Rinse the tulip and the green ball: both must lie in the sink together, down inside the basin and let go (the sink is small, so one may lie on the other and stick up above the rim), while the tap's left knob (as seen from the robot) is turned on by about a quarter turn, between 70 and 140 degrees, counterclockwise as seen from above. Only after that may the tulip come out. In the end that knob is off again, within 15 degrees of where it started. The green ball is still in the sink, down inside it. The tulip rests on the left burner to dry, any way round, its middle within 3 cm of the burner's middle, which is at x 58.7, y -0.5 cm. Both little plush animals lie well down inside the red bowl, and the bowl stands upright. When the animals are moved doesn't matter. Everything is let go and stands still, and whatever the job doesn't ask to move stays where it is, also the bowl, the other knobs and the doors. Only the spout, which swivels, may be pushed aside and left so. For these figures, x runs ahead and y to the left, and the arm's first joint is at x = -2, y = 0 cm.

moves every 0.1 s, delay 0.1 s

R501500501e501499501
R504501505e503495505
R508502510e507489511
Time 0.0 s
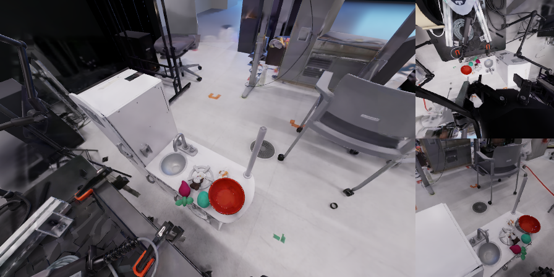C550 R421497282497598521426484565087e363440164

R514503518e512482518
R520504526499499500500e518475528
R526506533e524468537
R532509540498497500500e531463547
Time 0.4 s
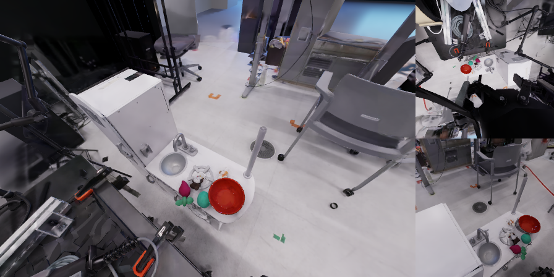C550 R424499286498598522426484566087e365437167

R538514546497497500500e537461557
R544520550497497500500e543461566
R549528554496496499500e548464574
R553537557495496499500e553468581
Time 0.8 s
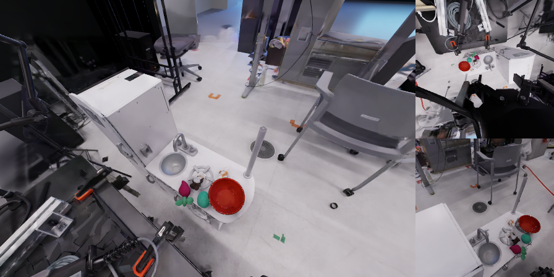C550 R432504298497598521426484565087e374428181

R556546560495496498500e557475588
R558556561495496498500e560483594
R559567561494496497500e562493598
R559577558494495497500e564504600
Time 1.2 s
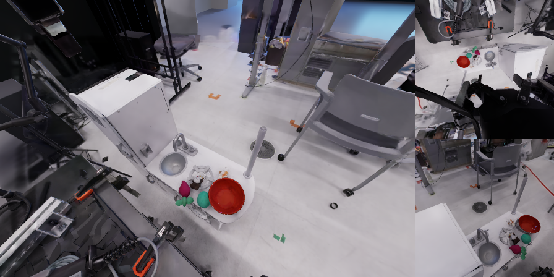C550 R446518314498598519424487564087e388421203

R559587555494495497500e564516601
R557596551494494497500e563528600
R554605546494494496500e561540597
R549612539495493496500e558550593
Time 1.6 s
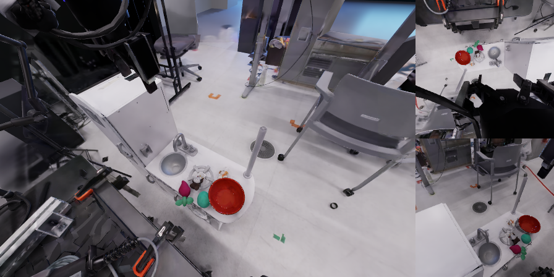C550 R460544327500599514422491562087e404424230

R545617532495493496500e554560587
R540620523495493495500e549568580
R536621516495492495500e544575572
R530620509495492495500e539579564
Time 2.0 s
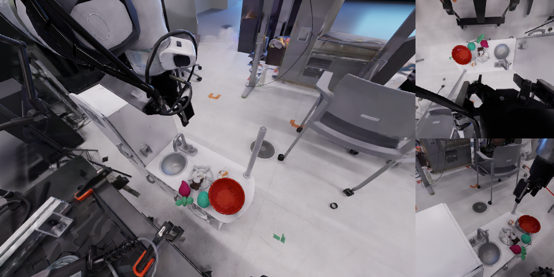C550 R470578334502600509419496558087e419439254

R524618502495492495500e533582555
R520613496496491495500e528583547
R515607491497491495500e523581538
R511599488497491496500e518578531
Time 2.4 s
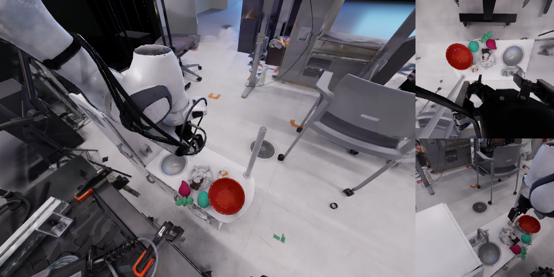C550 R474614331504600504415501553087e429461269

R508589485497492496500e513573524
R506579485498492496500e510566518
R505567486498493496500e506558513
R504554488499493496500e504548509
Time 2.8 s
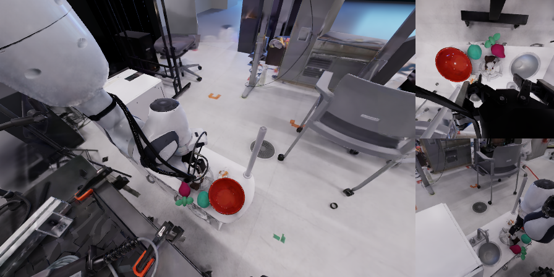C550 R473640324505600501412504548087e433481277

R505541492499494497500e502538506
R506526497500495497500e500526504
R507514502500496498500e499515503
R508505504500497498500
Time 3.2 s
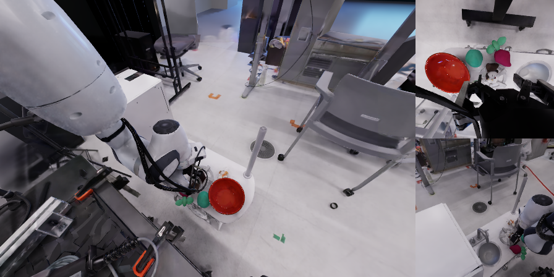C550 R472653320507600500411506545087e434491278

R507501505500498498500
R507500504
R505500503
R505501502
